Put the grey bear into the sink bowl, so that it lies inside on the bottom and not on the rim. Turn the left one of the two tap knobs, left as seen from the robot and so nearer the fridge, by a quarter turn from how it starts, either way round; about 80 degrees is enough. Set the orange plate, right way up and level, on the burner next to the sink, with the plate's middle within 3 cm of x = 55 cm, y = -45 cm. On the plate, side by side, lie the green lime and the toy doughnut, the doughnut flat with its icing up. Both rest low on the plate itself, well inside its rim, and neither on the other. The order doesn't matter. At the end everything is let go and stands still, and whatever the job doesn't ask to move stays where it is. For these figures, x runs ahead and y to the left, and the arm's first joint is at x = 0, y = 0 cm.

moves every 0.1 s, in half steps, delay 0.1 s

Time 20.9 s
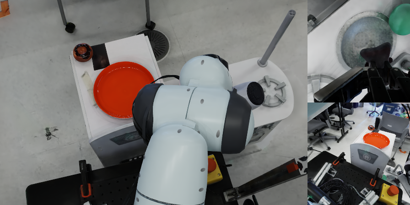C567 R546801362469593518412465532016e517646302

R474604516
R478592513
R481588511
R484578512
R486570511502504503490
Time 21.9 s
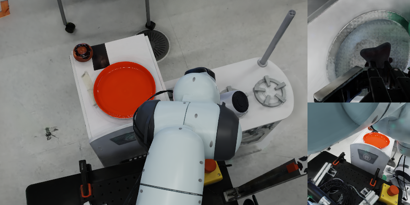C567 R540820366469593519411464530016e517664303

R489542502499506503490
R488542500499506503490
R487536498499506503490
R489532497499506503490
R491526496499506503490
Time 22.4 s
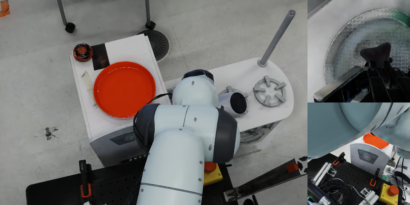C567 R539823366469593519411464530016e517668302

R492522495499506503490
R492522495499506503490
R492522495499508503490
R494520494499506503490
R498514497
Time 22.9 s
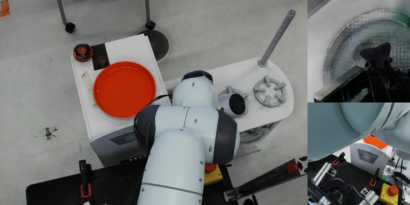C567 R539825366469593520412464531016e517670302

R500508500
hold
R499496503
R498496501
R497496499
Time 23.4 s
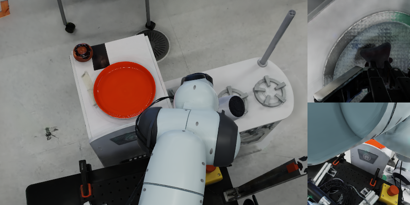C567 R539826366468593520413463532016e518672302

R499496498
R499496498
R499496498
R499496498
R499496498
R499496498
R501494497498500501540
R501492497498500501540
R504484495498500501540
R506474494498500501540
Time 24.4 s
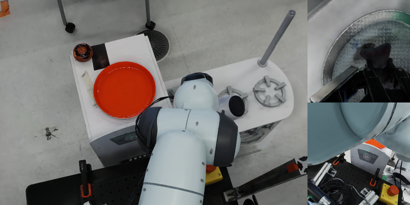C567 R539826367468593520413463532030e518671302

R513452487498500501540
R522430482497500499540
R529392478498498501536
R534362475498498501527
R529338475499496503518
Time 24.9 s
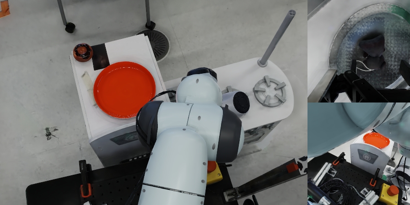C567 R543817367470593521413464534074e518663302

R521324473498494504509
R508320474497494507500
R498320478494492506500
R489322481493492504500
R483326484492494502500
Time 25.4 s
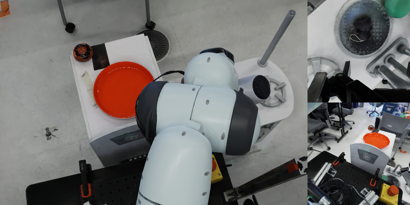C567 R550788369470593523413464533088e518638300

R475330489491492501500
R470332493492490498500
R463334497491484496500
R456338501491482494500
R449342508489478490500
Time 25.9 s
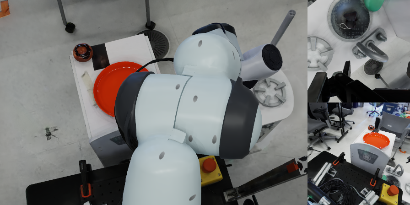C567 R548758373472594520410467529088e511617294

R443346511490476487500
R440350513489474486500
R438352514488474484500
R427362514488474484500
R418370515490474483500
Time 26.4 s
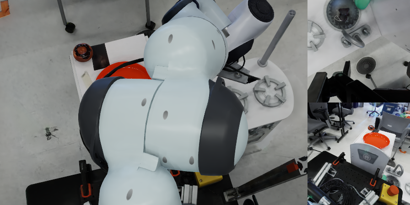C567 R537730379478597513404476515088e501603285

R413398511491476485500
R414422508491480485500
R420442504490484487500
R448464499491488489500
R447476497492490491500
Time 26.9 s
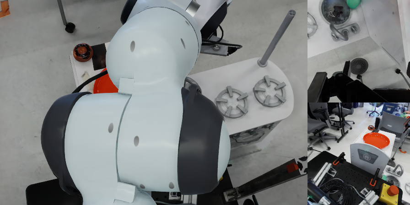C567 R520713383484598508401484503088e493595277

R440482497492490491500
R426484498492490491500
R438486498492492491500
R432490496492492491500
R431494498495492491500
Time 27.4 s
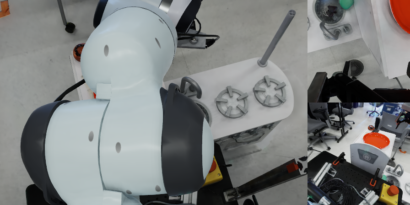C567 R506711384488599506401488497088e488595275

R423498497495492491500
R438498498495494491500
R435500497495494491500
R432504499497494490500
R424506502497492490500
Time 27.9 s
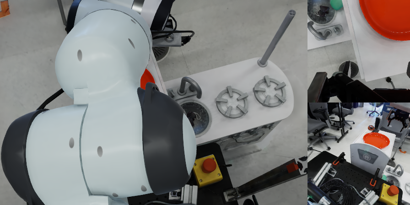C567 R492712384490599504401490493088e483595274

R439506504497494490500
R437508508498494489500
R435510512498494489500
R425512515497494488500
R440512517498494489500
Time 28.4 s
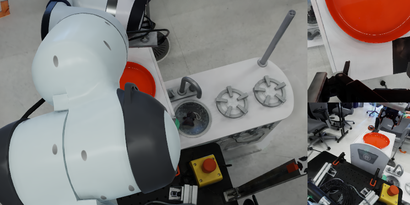C567 R477712382491600502401491490088e479595273

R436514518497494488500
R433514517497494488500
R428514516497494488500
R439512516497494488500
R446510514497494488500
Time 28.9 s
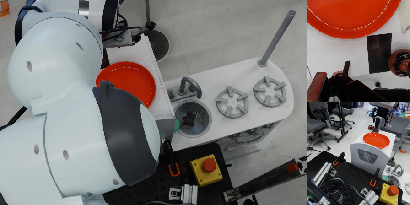C567 R462714383494600502401494486088e474597274

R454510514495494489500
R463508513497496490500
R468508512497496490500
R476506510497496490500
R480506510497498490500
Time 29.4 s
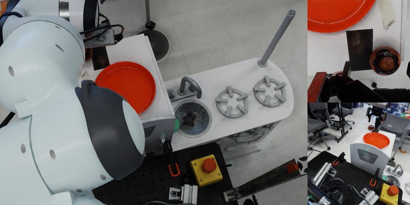C567 R452715384495600502402496483088e470600275

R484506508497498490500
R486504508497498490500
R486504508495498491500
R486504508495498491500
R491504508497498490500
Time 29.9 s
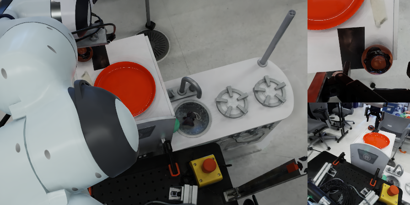C567 R448716384496600501402496482088e468601275

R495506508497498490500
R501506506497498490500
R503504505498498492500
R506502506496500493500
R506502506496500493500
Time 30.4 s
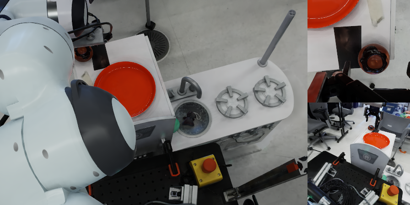C567 R446716384497600501402497481088e467602275

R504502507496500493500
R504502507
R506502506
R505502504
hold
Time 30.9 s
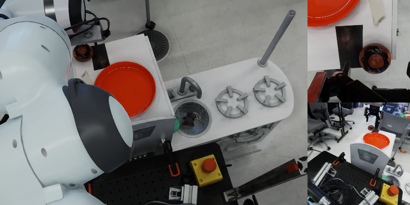C567 R447717385500600499402500481088e466604277

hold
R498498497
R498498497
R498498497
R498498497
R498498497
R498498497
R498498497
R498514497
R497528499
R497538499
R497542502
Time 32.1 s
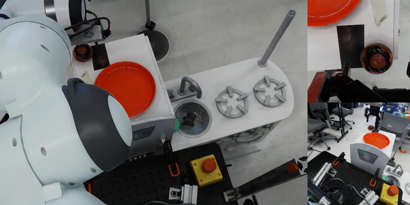C567 R447718385501600499402501481088e466604277

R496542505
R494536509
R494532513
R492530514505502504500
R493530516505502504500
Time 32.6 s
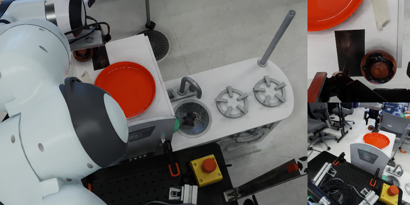C567 R447723384503600497402502481088e465606278

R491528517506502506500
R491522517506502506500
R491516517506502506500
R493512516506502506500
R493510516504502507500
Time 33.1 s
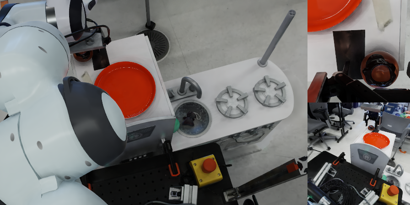C567 R447725384503600497402503481088e464608279

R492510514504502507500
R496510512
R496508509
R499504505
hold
